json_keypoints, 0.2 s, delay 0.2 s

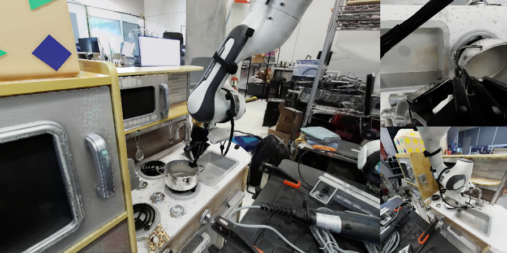R 623 -98 142, 13 12 -98, -2 99 12, 6. Camera 228 382 539, 61 -70 -36, -75 -66 3
{"arm": {"points": [607.3, -113.0, 259.6, 623.1, -111.3, 139.9, 622.5, -85.0, 143.2]}}

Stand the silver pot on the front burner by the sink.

{"arm": {"points": [600.3, -111.6, 254.1, 615.1, -107.0, 134.6, 615.1, -87.1, 137.1]}}
